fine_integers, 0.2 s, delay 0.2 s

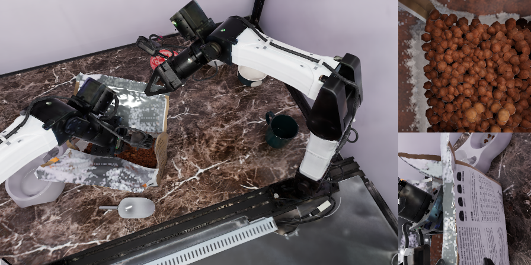R 321 -47 260, -4 85 -52, 65 -38 -66, 31. L 254 61 142, 3 -34 -94, -88 44 -19, 17. Camera -72 -34 790, 41 -15 -90, -32 -95 1
32141,-4678,25992,-20013,-7624,-3811,3108,25355,6117,14210,15146,-25336,4762,1675

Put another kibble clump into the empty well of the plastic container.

32143,-4680,25991,-20013,-7623,-3811,3096,25869,10350,24912,15258,-25265,4830,1448
